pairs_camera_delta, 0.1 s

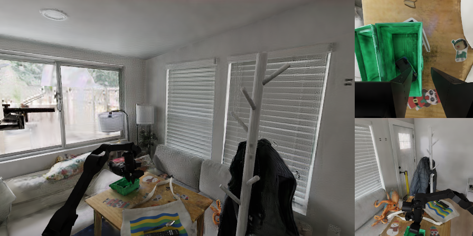R -296 406 1121, 2 97 22, 85 10 -52, 31. Camera 653, 4 -99 -15

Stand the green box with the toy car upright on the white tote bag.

position x=+0 y=+3 z=+1 rotation rx=-0.3 ry=-0.1 rz=+0.5 grip=-6
